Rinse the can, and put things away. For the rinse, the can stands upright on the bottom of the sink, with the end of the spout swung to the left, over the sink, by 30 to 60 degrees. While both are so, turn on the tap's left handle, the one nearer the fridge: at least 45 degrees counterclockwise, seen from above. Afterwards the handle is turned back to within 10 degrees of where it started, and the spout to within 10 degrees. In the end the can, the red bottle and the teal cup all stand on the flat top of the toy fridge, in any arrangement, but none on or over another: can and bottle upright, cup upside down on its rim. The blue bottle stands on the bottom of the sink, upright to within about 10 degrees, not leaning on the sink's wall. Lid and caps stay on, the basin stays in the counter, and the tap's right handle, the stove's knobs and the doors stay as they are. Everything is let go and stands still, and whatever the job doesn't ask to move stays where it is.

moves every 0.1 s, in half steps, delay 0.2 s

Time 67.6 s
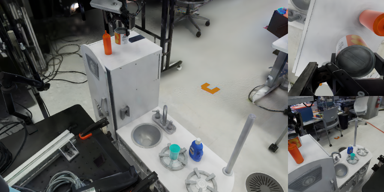C542 R475615483502600509411498546065e442518364

R521536531500506492490
R519518524500506492490
R515504522500506492490
R516502520500506492490
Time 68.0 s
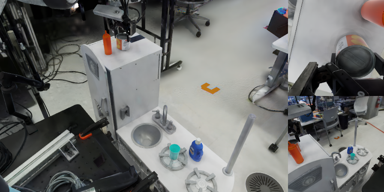C542 R476623487501600508411497546065e442527368

R514502518500506492490
R514506516500506492490
R514504518500504494490
R514498518502504494490
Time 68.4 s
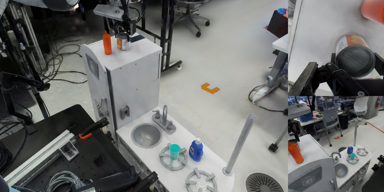C542 R476623487502600508412498547065e442529369

R514496518504504496490
R514498516
R510496512
R508496508
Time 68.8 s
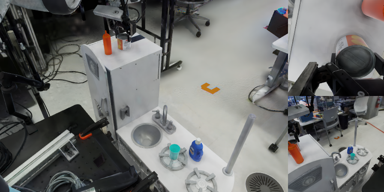C542 R476624488504600508412500548065e442531370

R506496506
R504496504
R504496504
R502496504
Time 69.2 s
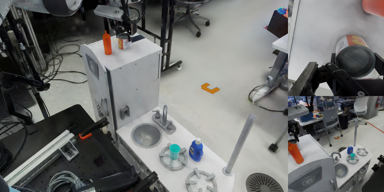C542 R477624489504600508413500549065e442532370

R502496504
R500496504
R500496504
R500496504
R498496502
R498498502
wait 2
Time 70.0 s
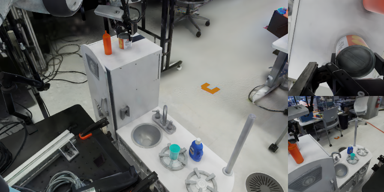C542 R478624489505599509413500549065e442532370

hold
hold
R500498498498500500523
R500498498498500500523
R500498498498500500523
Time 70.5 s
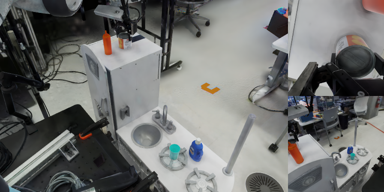C542 R477624490505599509413500549065e442532370

R500500498498500500517
R500502496498500500508
R500502496
R500502496
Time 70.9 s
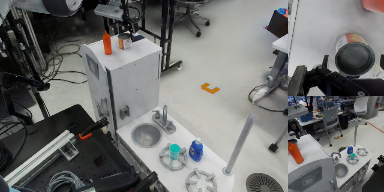C542 R478623490505599509413500549088e442532370

R500502496
hold
hold
hold
hold
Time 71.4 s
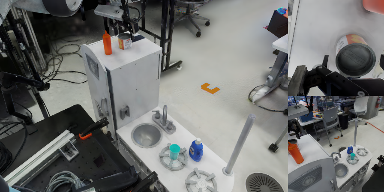C542 R478623489505599509413500549088e442532370

R500486500
R500474500
R508450488500500500473
R517430474500500500474
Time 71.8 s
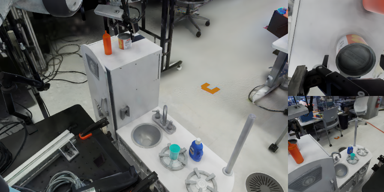C542 R478623490505600508413500549088e442532370

R544436435500504500476
R564452397500506502486
R587478356500508502500
R600496332502508502500
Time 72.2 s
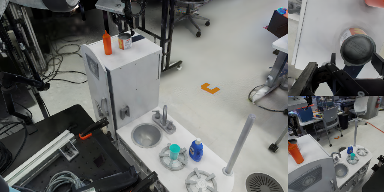C542 R482616488507599509414501550063e443528368

R600510316502508502500
R594518310502508502500
R584530314504508504500
R578540322506506504500
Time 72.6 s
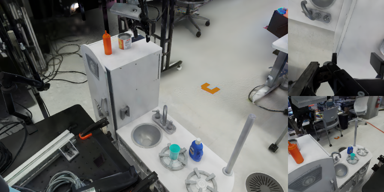C542 R501617469509599508417503556061e449515359

R576556334506506504500
R576568342506506502500
R573582356508506502500
R571594366508504502500
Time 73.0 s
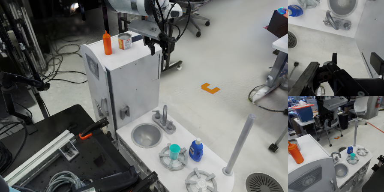C542 R519625446509599507421503561061e456508351

R571604378508504502500
R575614388508504502500
R579622394510504500500
R582626400510506500500
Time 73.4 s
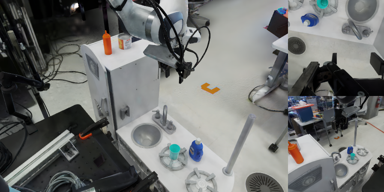C542 R531637427509599506423503564061e462509346

R586626402510506500500
R590626406508506498500
R586622424508504498500
R579620438510504498500
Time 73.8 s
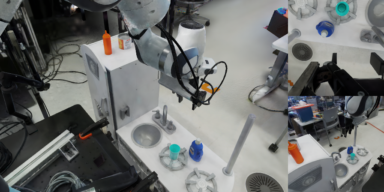C542 R546658407509599506426502567061e473519343

R561608465510502498500
R546598487510500498500
R530574509510500498500
R517554522510500498500
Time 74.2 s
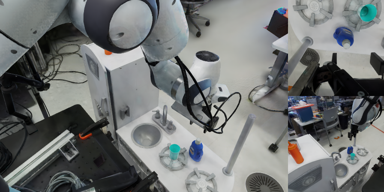C542 R557675395509599506428503569061e482533340

R511528524510500498500
R508510520510498498500
R506500516510498498500
R502496512508498498500
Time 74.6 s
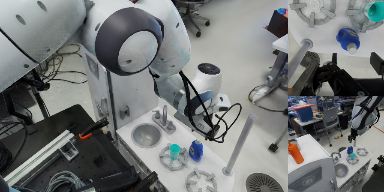C542 R560684395509599506428502570061e484542340

R500496510508500498500
R498498510508500498500
R498498508508500500500
R496500502
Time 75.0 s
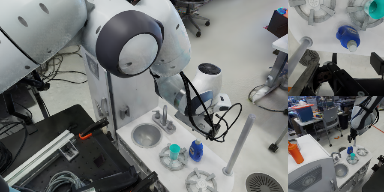C542 R560684396510599507428502569061e484543340

R496500498
R496500494
R494498496
R494498498
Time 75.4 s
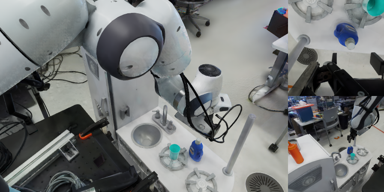C542 R561684397510599510428500569061e484543340

R494496500
R496496500
R498494498
R500494498
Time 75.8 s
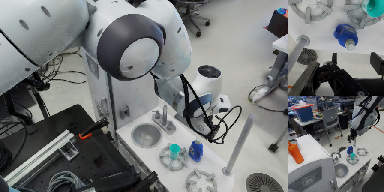C542 R560684397510599511428500569061e485543339

R500494498
R500494498
R500496498
R498496498
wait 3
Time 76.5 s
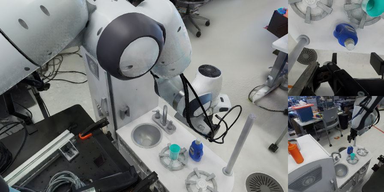C542 R560684397510599511428500569061e485542339

hold
hold
R502514500498500500487
R504526502498500500487
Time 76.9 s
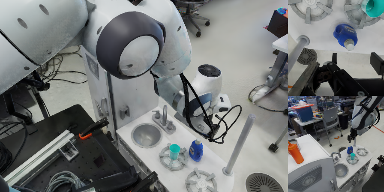C542 R560684397510599511428500569061e485542339

R506554506498500500489
R508582510
R514602516
R519610522
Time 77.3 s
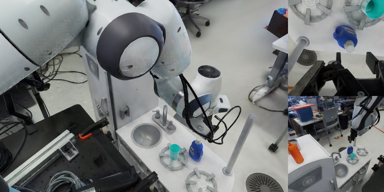C542 R559685396509599510428499569048e485544339

R523596523
R524578521
R524552519
R522532515
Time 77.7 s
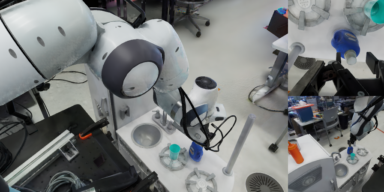C542 R559697397509599510428499569048e485554340

R518520512
R514516510
R512516508
R510518506
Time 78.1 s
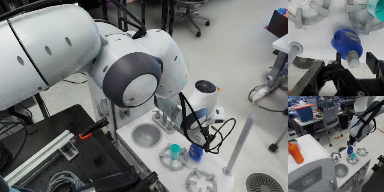C542 R560700398509599511428499569048e485559340

R512516506
R514508508
R516498510
R514492508
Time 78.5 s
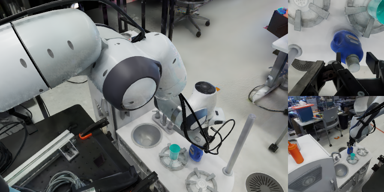C542 R559703398508599509428500569048e484561341

R510490504
R504492500
R498496498
R496500496
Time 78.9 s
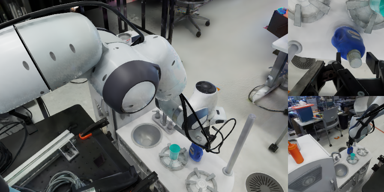C542 R562703399510599510428500569048e484564341

R494500496
R494500496
R496500496
R496500496
R496500496
R496498498
hold
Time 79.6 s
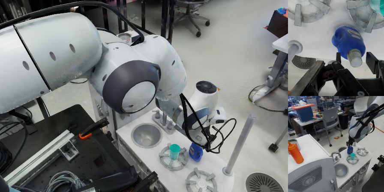C542 R562703399510599510428500569048e484564341

hold
R500496500
R500496500
R500496500
R500496500500500498460
R500496500500500498460
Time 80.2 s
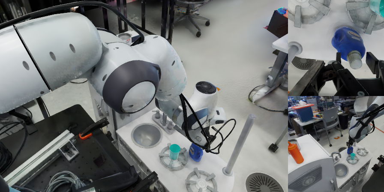C542 R561703399509599510428500569048e484564341

R500496500502500498460
R500496500502500498464
R498502500500500500474
R500502500500500500475
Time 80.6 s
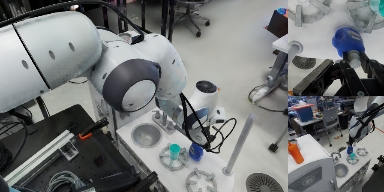C542 R562702399510599510428500570025e484563341

R500502502500500500475
R500502502500500500475
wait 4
R500488502
R500474502
R488436502
R478398503500498500490
R440360505500496500490
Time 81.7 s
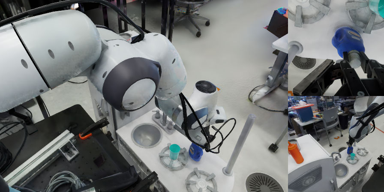C542 R561701399510599510428500570025e484560341

R406336506500494502490
R360346515498492502490
R327364522498490504490
R305402535496486502490
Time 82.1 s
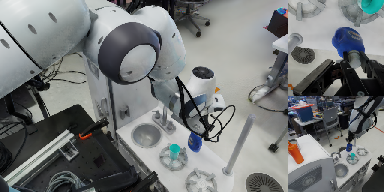C542 R556686403511599512427500568025e482545343

R299434545496486502490
R307470557496484500490
R320496568498484498490
R358532573498486498490
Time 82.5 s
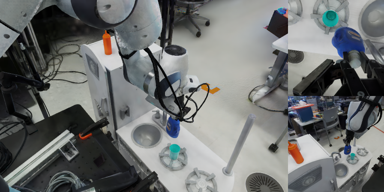C542 R529673411508599512423499564025e472526349

R392562573500488496490
R442594567500490496490
R477624561500492496490
R509644554502494496490
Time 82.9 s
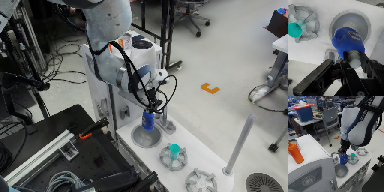C542 R504676422507599511419499558025e461525357

R525654551504496496490
R533646543504498496490
R533634539504498496490
R531604537504498496490
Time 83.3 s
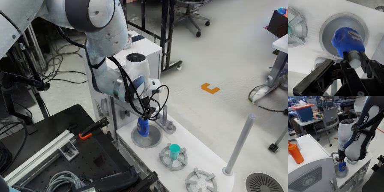C542 R500693426506599509417500556025e460539363

R527576535504498496490
R523546533504498496490
R521526529
R517514524
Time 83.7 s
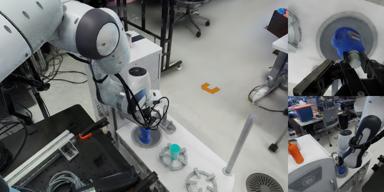C542 R502708427507599510417500556025e461553364

R516510520
R514510516
R512510512
R508510508
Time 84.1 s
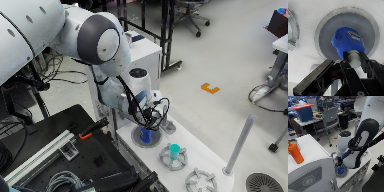C542 R503709429508599511417500556025e461556364

R506510506
R502506502
hold
hold
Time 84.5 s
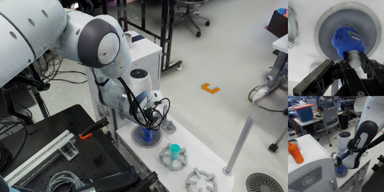C542 R504710431508599512417500556025e460558364

hold
R500496498
R498496498
R498496498
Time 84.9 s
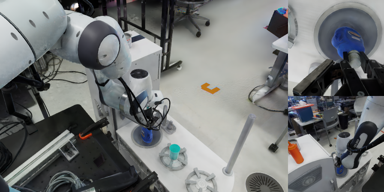C542 R504710431508599511417500556025e460559364

R498496498
R498496498
R498496498
R498496498
R498496498
R498496498
R498496498
R498496498
R498496498
R498496498
R498504496
R496512496
R496522496502500498490
R498532498
R498536498
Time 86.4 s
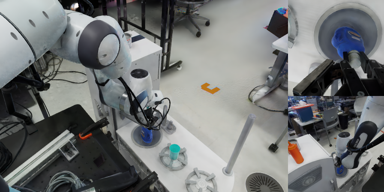C542 R504710431508599511417501555025e460559364

R500540502504500494490
R504534506504500494490
R508526512506502494490
R510520516508502494490
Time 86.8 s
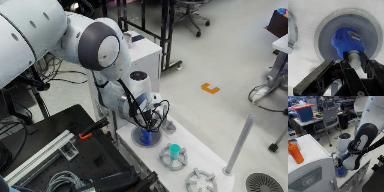C542 R503713429507599510417501555025e460560364

R512518518508504494490
R512518516508504494490
R512518516508504496490
R508518514506504496490
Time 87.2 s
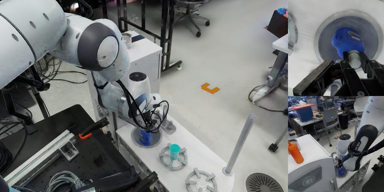C542 R503714428508599509416502555025e460561364

R506514510504502498490
R504508508
R502502504
hold
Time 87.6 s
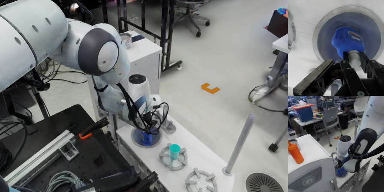C542 R503716430510599512417502555025e459564364

hold
R498498498
R498498498
R498498498
R498498498
R498498496
R498498496
R498498496
R498498496
R498498496
R498498496
R498498496
R498498496
R498498496
R498498496500500500528
R498498496500500500528
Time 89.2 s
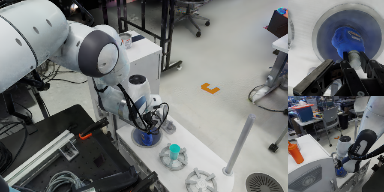C542 R504716431510599512417502556025e459565364

R498498498500500500528
R500496498500500500520
R500496500500500500511
R502496502
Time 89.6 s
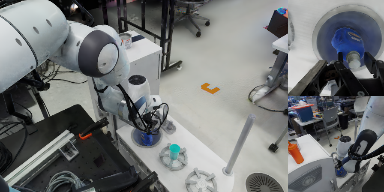C542 R504716430510599512417502556046e459565364

R500496502
hold
hold
hold
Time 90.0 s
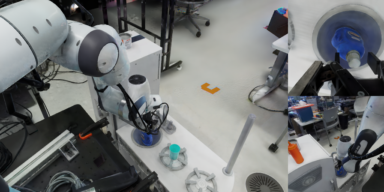C542 R504716430510599512417502556053e459565364

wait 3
R500486500
R500470500
R500426496500500500522
R498388490500500500522
R495352476500500500520
